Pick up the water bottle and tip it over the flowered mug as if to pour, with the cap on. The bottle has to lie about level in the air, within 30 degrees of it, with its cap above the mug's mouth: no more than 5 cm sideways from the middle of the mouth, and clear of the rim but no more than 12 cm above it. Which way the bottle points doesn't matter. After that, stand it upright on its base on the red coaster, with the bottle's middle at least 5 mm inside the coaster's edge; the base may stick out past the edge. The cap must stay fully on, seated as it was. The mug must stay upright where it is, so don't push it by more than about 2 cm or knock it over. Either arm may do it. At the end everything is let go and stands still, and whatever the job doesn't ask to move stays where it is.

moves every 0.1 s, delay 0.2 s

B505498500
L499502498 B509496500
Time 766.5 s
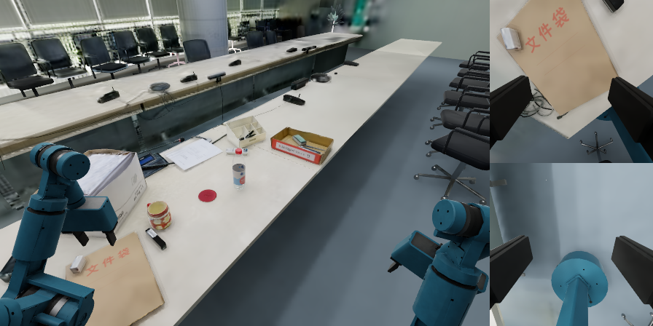C535 R606652331501597524571516432072e579643286 L395647355499600502600501501072e390628307 E500536

L499502498 B513493500
L499502499 B516492500
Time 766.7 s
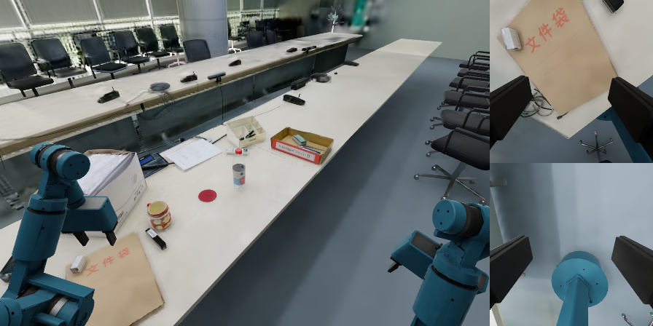C535 R606652331501597524571516432072e579643287 L395647356499600502600501501072e390628307 E500536

B517491500
B517491500
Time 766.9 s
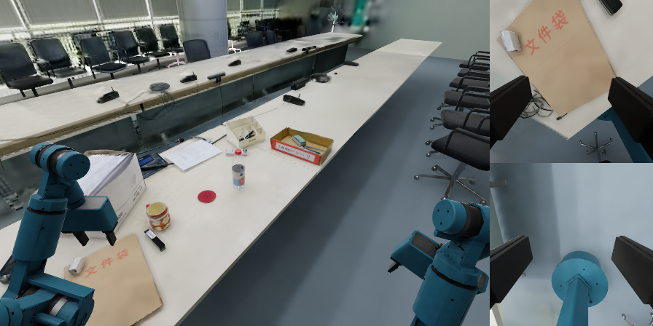C535 R610649332501597524571516432072e582640288 L399644357499600502600501501072e393626309 E500536

B517491500
B517491500
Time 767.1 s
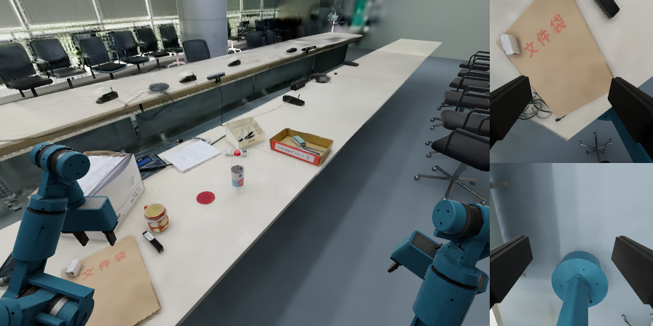C535 R610649332501597524571516432072e582640288 L399644357499600502600501501072e393626309 E500536

B516492500
B516492500
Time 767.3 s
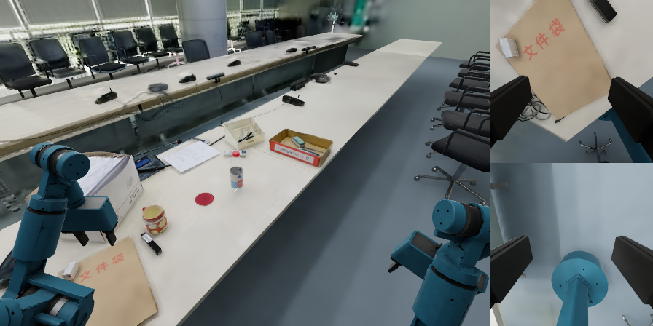C536 R605652329501597524572516432072e579642285 L394646353499600502600501502072e389628305 E500536

B516492500
B517491500
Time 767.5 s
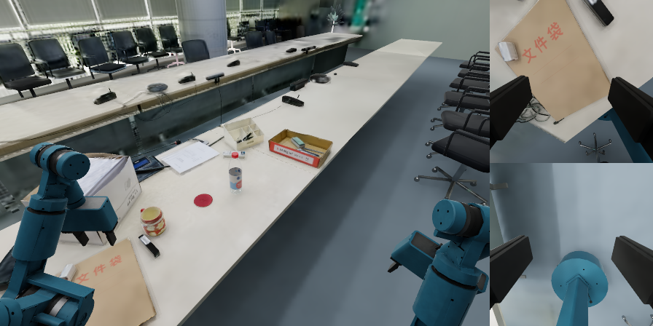C535 R606652331501597524571516432072e579643287 L395647356499600502600501501072e390628308 E500536

B517491500
B517491500
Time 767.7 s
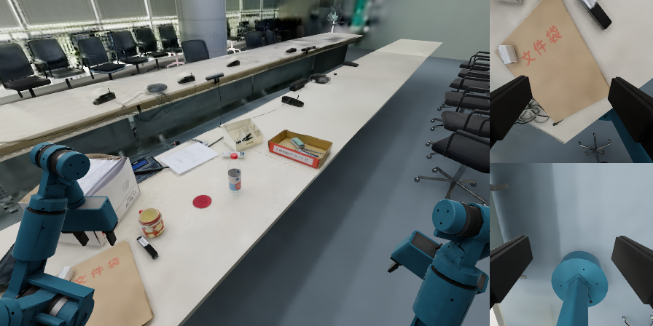C535 R607647328501597524572516433072e581637283 L396641350499600502600501502072e392623302 E500536

B517491500
B517492500
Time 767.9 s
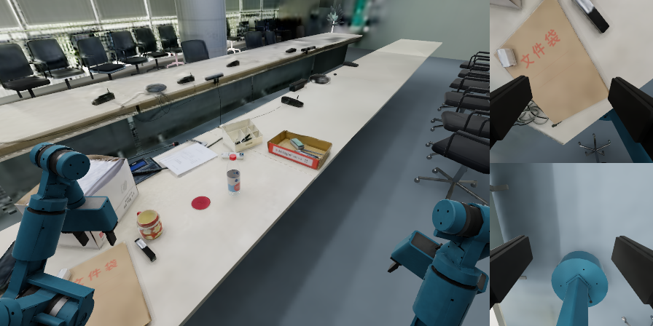C535 R607650332501597524571516432072e580641288 L396645357499600502600501501072e391627308 E500536

B516492500
B516492500
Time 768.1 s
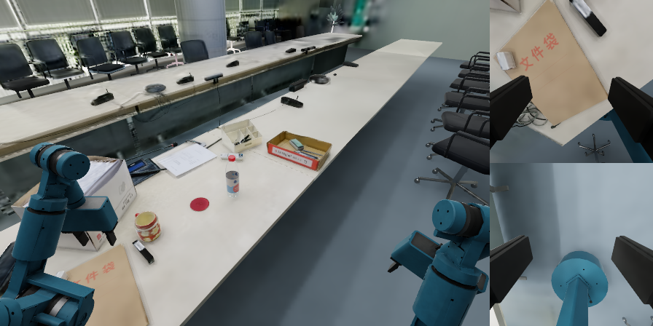C535 R609650333501597524572516432072e582641288 L398645356499600502600501502072e393626308 E500536

B516491500
B517491500
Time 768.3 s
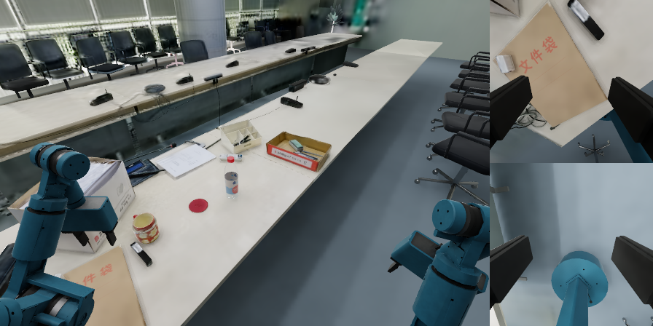C536 R608655329501597524571516432072e581645285 L397649354499600502600501501072e392631306 E500536

B517491500
B517491500
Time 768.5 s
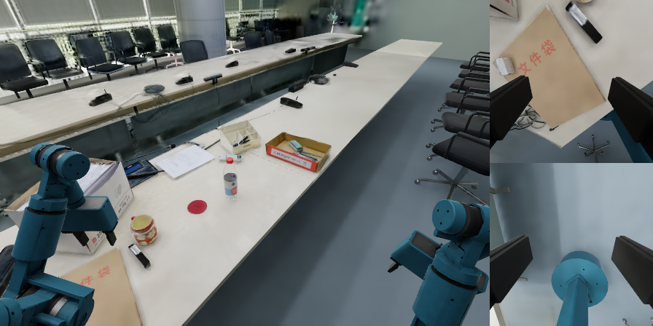C535 R605649330501597524572516433072e579640286 L394644352499600502600501503072e389626304 E500536

B517491500
B516492500
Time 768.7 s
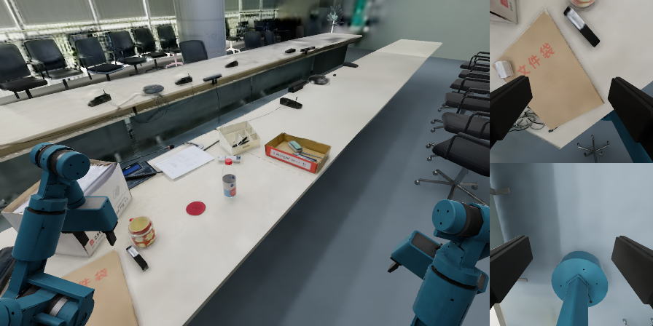C535 R606653330501597524571516432072e579643286 L395647355499600502600501501072e390629307 E500536

B516492500
B516492500
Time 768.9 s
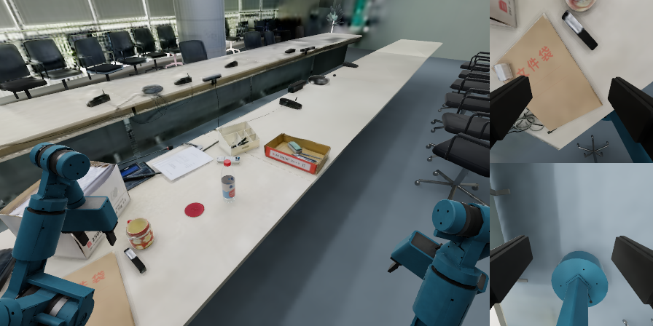C535 R607649331501597524571516431072e580639288 L396643358499600502600501501072e391625309 E500536

B517491500
B517491500
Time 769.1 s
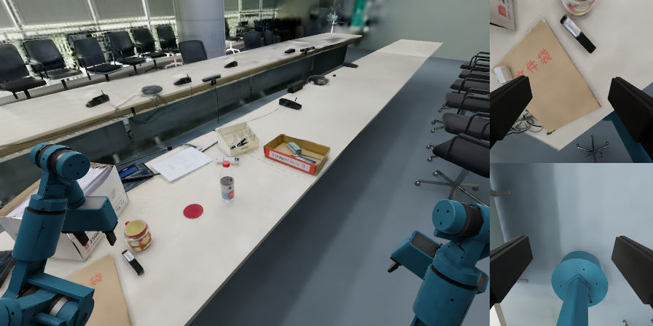C535 R605651333501597524572516432072e578642288 L394646356499600502600501502072e389627308 E500536

B517491500
B517491500
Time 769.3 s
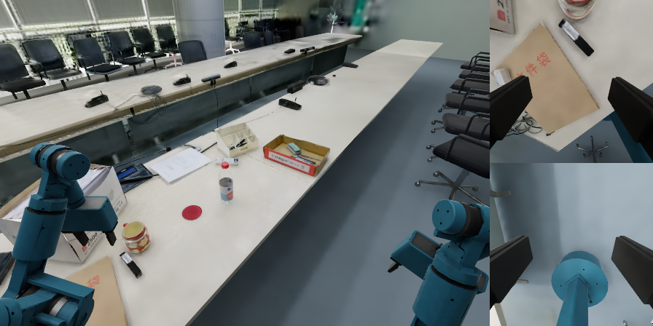C536 R607654330501597524571516432072e580645286 L396649354499600502600501502072e391630306 E500536

B517491500
B517492500
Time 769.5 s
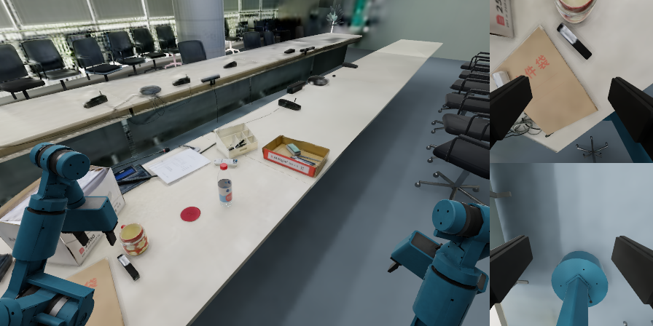C535 R606650332501597524572516432072e579640288 L395644355499600502600501502072e390626307 E500536

B516492500
B516492500
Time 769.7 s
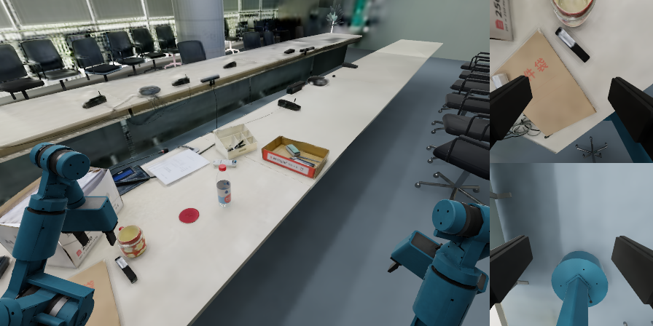C535 R606651331501597524571516431072e579641288 L395645358499600502600501501072e390627309 E500536

B516491500
B517491500
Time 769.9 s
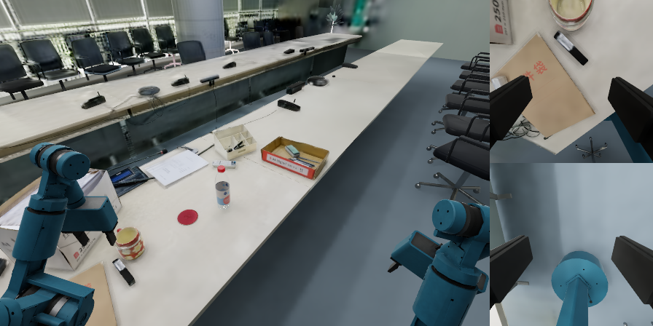C535 R606651333501597524572516433072e580641289 L395645356499600502600501502072e391627307 E500536

B517491500
B517491500
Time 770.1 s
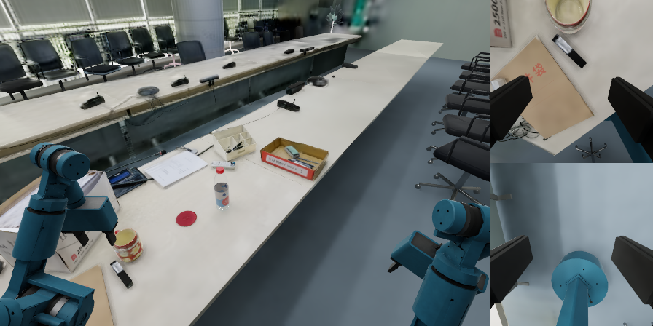C535 R607651329501597524571516431072e579641285 L396645355499600502600501501072e390627306 E500536

B517492500
B516492500
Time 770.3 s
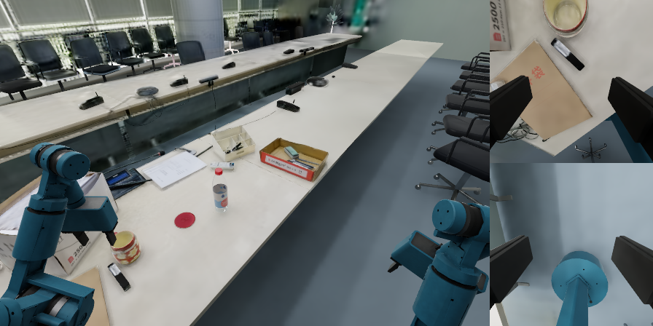C535 R603649335501597524572516432072e577639291 L392643358499600502600501502072e388625310 E500536

B516492500
B516491500
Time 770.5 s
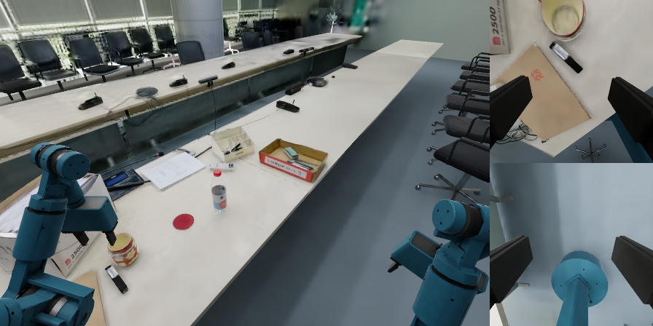C536 R608651331501597524572516433072e581642287 L397646353499600502600501503072e392628305 E500536

B512493500
B508495500
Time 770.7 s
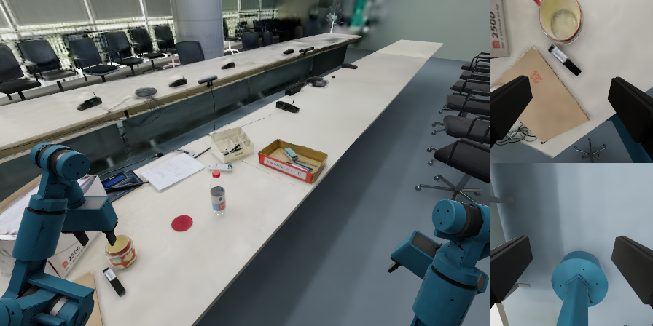C535 R608653334501597524571516432072e581643290 L397647358499600502600501502072e392629310 E500536

hold
hold
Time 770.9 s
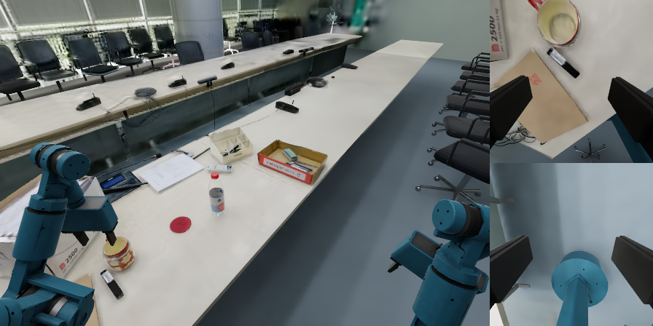C535 R607653334501597524571516432072e580644290 L396648359499600502600501501072e391630310 E500536

hold
hold
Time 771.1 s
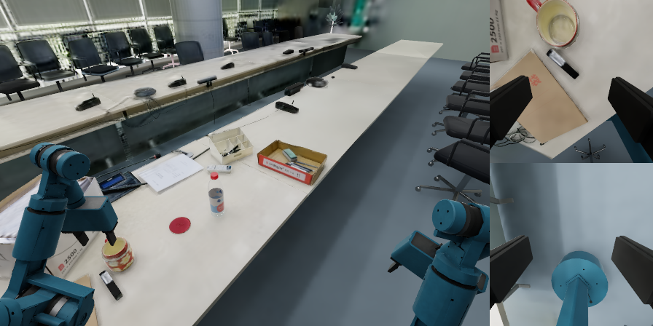C535 R607653333501597524571516432072e580644289 L396648358499600502600501501072e391630310 E500536

L501500501e501500500
L504503506501501499500e501501499
L508506511503501498500e502502498
L511509516505501498500e503504497
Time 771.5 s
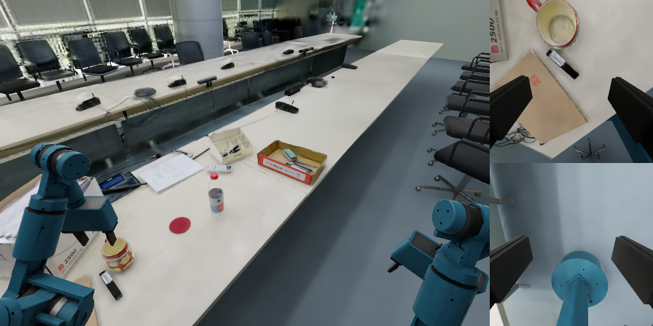C535 R607653333501597524571516432072e580644289 L396648359499600503600500501072e391630310 E500536

L514511521506502498500e504505496
L517513525507503497500e505505496
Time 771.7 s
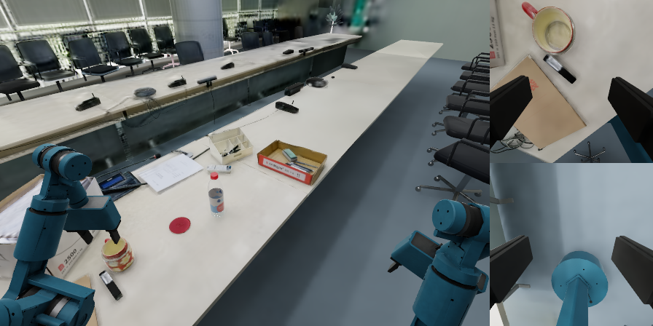C535 R607653333501597524571516432072e580644289 L398649362501600506600499500072e391630310 E500536

L520515528508503496500e505506495
L522516531509503496500e506507494
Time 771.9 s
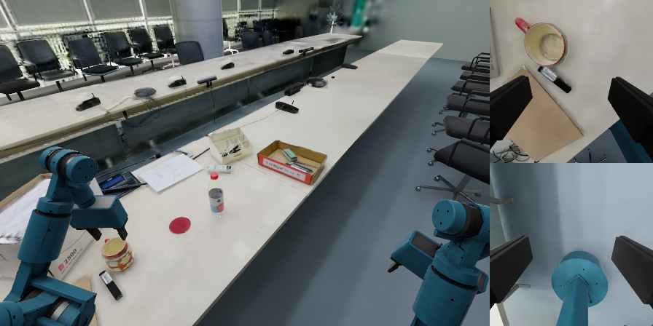C535 R607653333501597524571516432072e580644289 L402652367503599511600497498072e392631309 E500536

L524517533510504496500e507507494
L526517535511504496500e507507493
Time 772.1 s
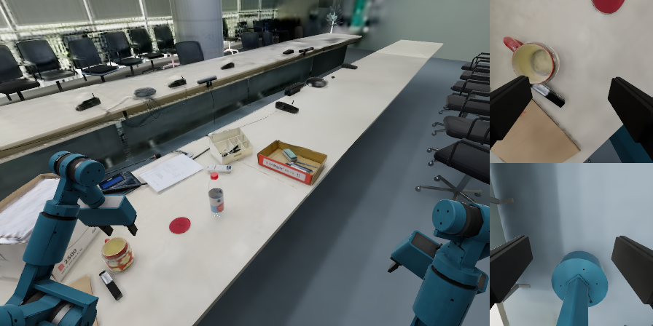C535 R607653333501597524571516432072e580644289 L406655374507598518600494495072e393633307 E500536

L527517536512504496500e508508493
L528516535512505497500e508508492
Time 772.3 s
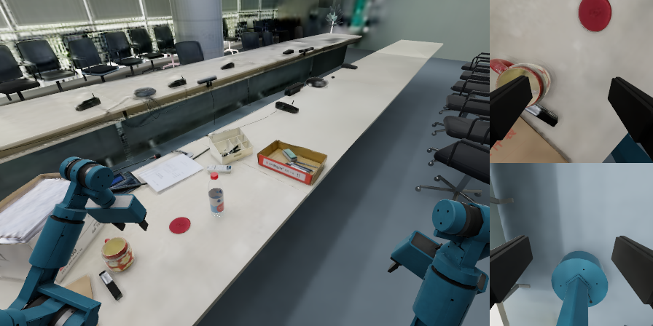C535 R607653333501597524571516432072e580644289 L412659382511596526599491492072e395634306 E500536

L529515535513505497500e508508492
L530514535513505496500e509508491
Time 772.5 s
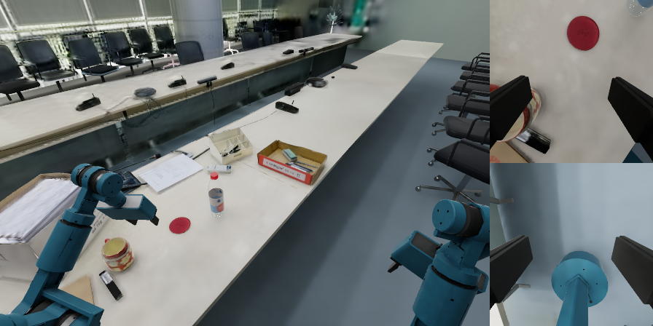C535 R607653333501597524571516432072e580644289 L418662390515592535599489487072e396636304 E500536

L530513532513505497500e509508491
L530511530514505497500e509509490
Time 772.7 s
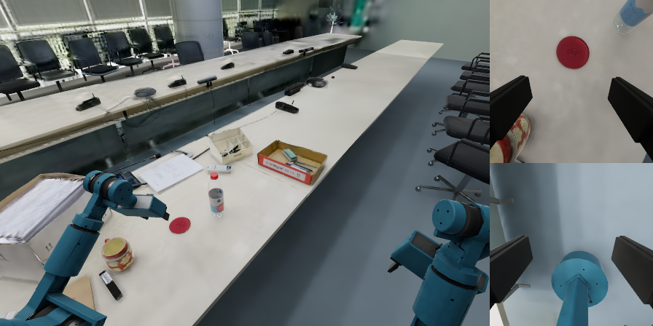C535 R607653333501597524571516432072e580644289 L425665399519588544598488482072e398638303 E500536

L531509528514506497500e509508490
L530507525514505498500e509508490
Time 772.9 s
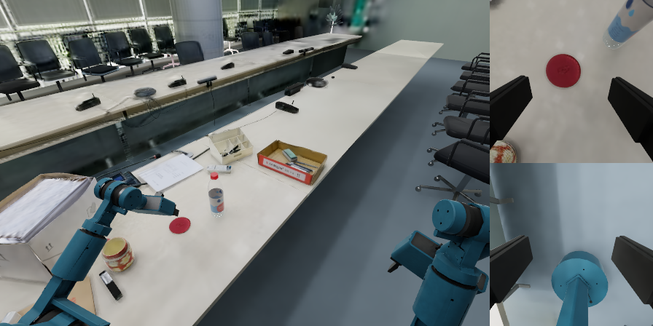C535 R607653333501597524571516432072e580644289 L431667406523582553596487477072e400639301 E500536

L530506521514505498500e508508490
L530504518514506498500e508507490
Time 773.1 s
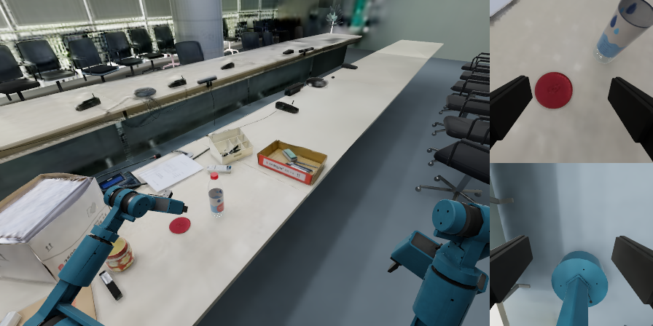C535 R607653333501597524571516432072e580644289 L438668413528574561595488471072e402641299 E500536

L528502515513505498500e508507491
L527501512513504498500e507506491
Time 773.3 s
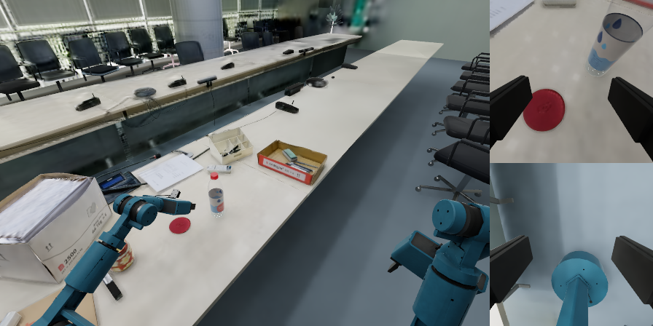C535 R607653333501597524571516432072e580644289 L445669418531566568594490466072e404643297 E500536

L526500509512504498500e507506491
L523500506511504499500e507505492
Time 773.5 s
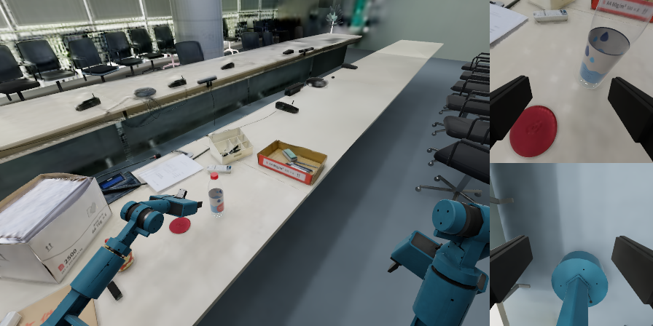C535 R607653333501597524571516432072e580644289 L451668421535558574592493462072e405644295 E500536

L521499504510504499500e506504493
L519499502508504499500e505503494
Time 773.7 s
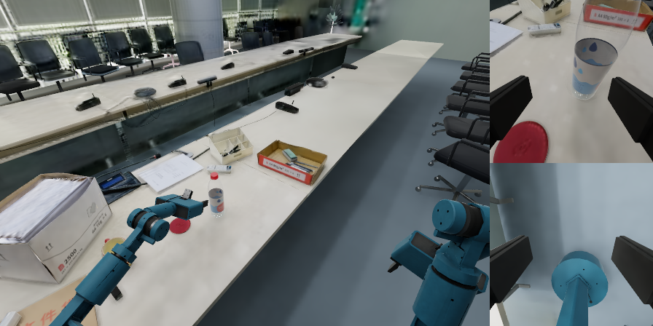C535 R607653333501597524571516432072e580644289 L456668423538550578591495459072e407645293 E500536

L516498501507503499500e504503495
L512498500506502499500e503503496
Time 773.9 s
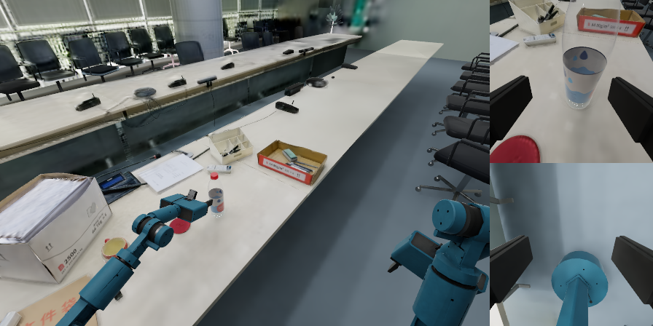C535 R607653333501597524571516432072e580644289 L461667424541544580590498455072e408646292 E500536

L508500499504501499500e502502497
L505501499e502501498
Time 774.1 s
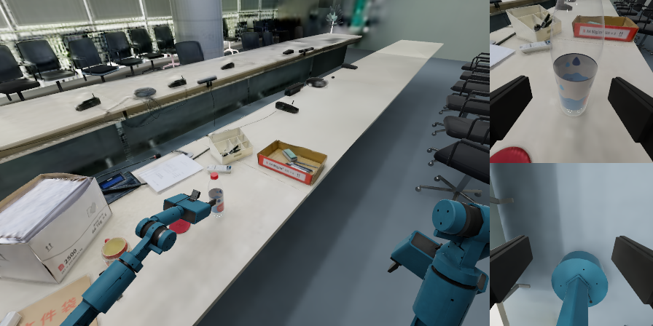C535 R607653333501597524571516432072e580644289 L464667424543539581589499454072e409647291 E500536

L502501500e501500500
hold
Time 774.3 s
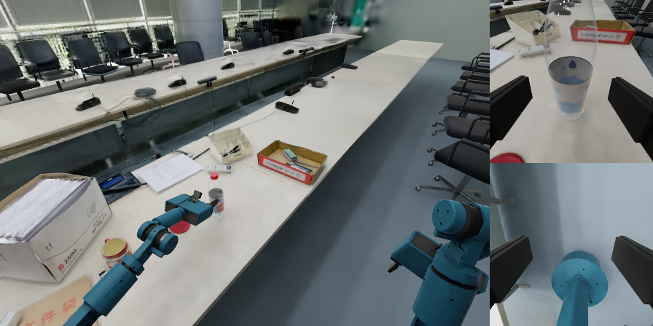C535 R607653333501597524571516432072e580644289 L465667424544537582588500453072e409647290 E500536

hold
hold
